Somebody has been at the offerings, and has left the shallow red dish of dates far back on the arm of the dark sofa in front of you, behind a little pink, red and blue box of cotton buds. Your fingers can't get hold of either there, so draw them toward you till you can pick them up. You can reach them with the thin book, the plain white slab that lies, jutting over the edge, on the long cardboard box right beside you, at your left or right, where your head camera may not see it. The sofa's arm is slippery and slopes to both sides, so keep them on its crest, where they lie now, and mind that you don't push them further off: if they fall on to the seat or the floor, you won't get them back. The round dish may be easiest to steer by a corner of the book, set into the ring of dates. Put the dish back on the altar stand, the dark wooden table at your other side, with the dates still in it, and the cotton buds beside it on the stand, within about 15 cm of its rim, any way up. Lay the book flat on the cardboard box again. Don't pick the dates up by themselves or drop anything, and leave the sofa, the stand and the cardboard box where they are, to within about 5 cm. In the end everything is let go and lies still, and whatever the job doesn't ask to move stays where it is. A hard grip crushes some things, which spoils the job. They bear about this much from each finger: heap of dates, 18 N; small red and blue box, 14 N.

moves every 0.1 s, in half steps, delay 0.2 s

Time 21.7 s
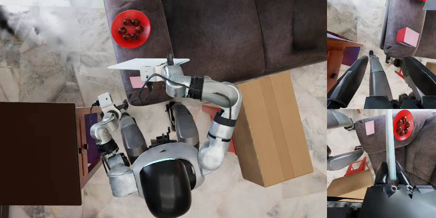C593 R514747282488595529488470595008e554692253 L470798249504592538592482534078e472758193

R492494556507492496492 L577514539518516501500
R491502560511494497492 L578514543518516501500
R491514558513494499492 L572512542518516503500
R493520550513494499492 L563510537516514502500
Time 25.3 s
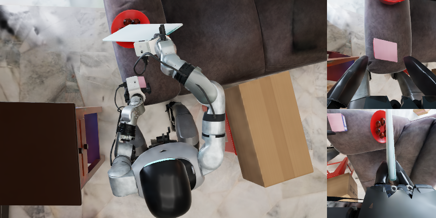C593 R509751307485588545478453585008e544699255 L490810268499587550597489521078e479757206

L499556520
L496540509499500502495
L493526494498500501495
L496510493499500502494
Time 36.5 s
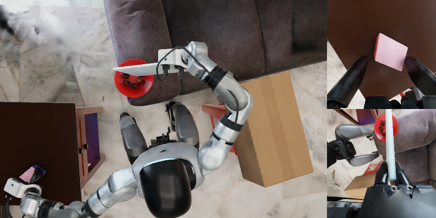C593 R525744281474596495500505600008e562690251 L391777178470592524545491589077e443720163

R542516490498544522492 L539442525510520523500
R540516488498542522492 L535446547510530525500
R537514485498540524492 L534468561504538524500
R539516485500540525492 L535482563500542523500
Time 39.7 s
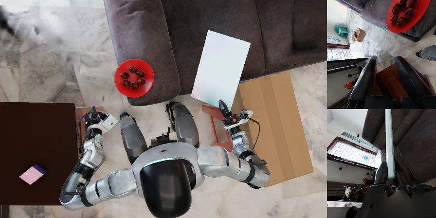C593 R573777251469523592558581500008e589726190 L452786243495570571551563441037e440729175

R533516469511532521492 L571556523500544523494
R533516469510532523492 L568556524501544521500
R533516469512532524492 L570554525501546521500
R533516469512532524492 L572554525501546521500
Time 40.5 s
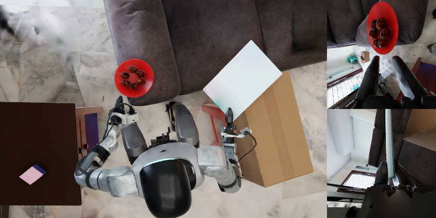C593 R585785243510506599528596492008e572741181 L474805253513570570500571429028e448745190

R523506475509520515492 L547534517500532515500
R513500483506508508492 L530518510502520509500
R513502483506512510492 L519506505501510502500
R515504481507514512492 L514498504
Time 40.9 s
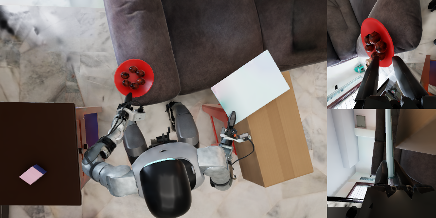C593 R590788240527503596515599493008e566745182 L481812257519572567479570431028e453749197

R518506480507518512492 L517494507
R513502483506510508492 L516492508
R510498486505508505492 L516492508
R507498487505506505492 L511494505
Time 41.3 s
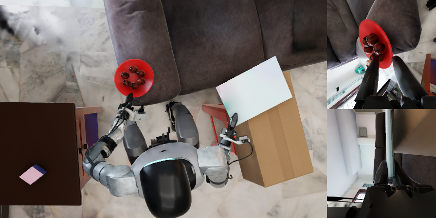C593 R592790238537502593507600495008e563747184 L482813256520572566477569431028e453749198

R507500487505506505492 L507494504
R509500488505506505492e484506504 L505496503
R508498486505506505492e484506504 L505496503
R510498484503506505492
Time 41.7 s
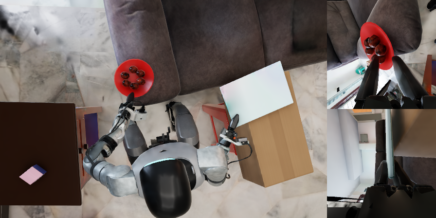C593 R594791236544502590502600497008e562748185 L483812257521572567477570432028e454749198

R511496488501502502492
R505496495
R499494498
R499492498
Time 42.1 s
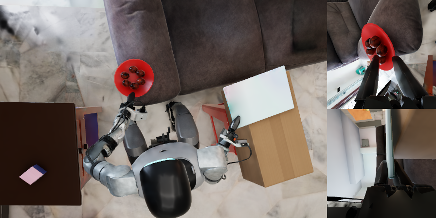C593 R596792235548502587498600498008e559749186 L483812257521571567477570433028e454749199

R501490496
R501490496
R500492500
R499494502
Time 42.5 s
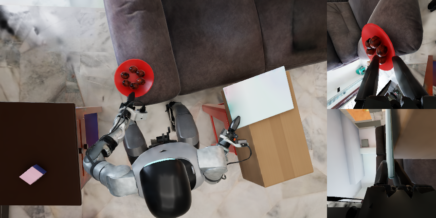C593 R596792234548503587498600498008e560749186 L484812257521571567477570433028e454749199

hold
hold
hold
hold
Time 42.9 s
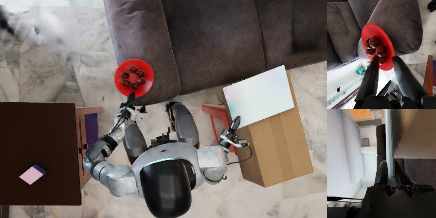C593 R596791235547501588499600499008e560749186 L484812257521571567477570433028e454749198

R501510496500506500492 L484508492500504494500
R502522492500512500492 L469514486499506487500
R504530486500516500492 L454520480498506483500
R509532482498518499492 L451522481497504481500
R507522481496514499492 L466514487498502485500
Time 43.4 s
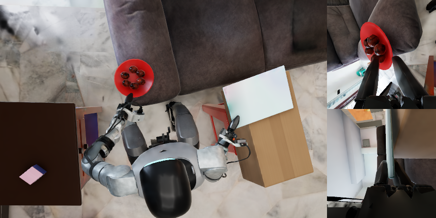C593 R595793235550500587498600501008e560750189 L481813256526570566476571434028e452748198

R504514485496508501492 L481508493498500491500
R499508487496504501540 L495510505
R498508493497502503540 L498516514
R497514497495500505533 L500522516
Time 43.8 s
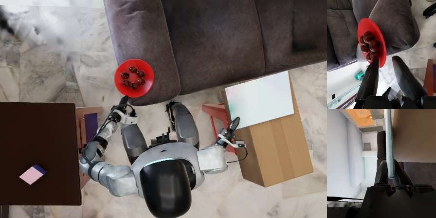C593 R597795233555498583501600502012e562752196 L477816254533569565480572434028e452748199

R495518497492500506513 L498524516
R485514478485488509500e482494460 L498524516
R475508460482478512500e475484429 L498524516
R470498455481468509500 L496524514
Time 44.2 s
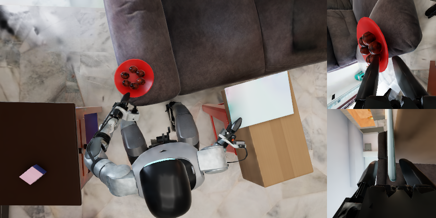C593 R597795232556500583500600501049e562752195 L479818258534568565480573434028e456750203

R473494462481466509500 L496524514
R461496459480466511500 L490518508
R457496458480466513500 L487510501
R457496458480466511500 L485506496498496501472
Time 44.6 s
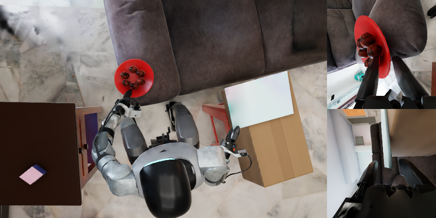C593 R593795223542513590496599488049e560747183 L481822261534568565480573434028e461751207

R456496453479468511500 L492502498500498500472
R471498470486480507500 L494502498500498500485
R485500488493490504500 L494500500500498500494
R494502498 L496500501500498500494
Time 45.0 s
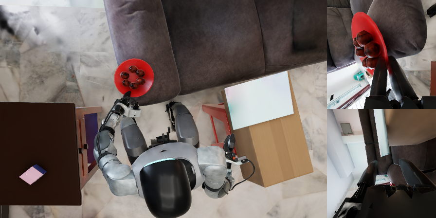C593 R587794214524526594494597475049e560742175 L480823261533569565480572434007e463752208

R499502498 L496500501500498500494
R499502496 L496482501501498504494
R500504494 L496466501502498509494
R500502494 L503456503502498509494
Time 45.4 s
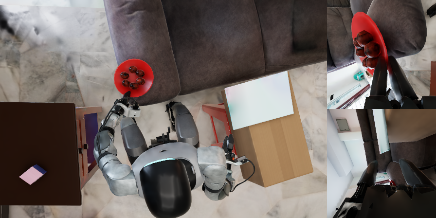C593 R586793214521527594494596474049e560741174 L479823260533569565480572433007e462751208

R499502496 L517462513
L515466514506500502494
L505472512505500503494
L504472509505500503494
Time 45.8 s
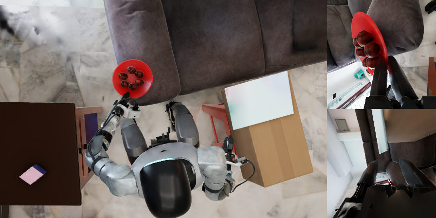C593 R586794214521528594494596473049e560741174 L478818259529571564477570432007e455749203

L504474509505500503494
L504476507
L502476509
L503476511505500503494
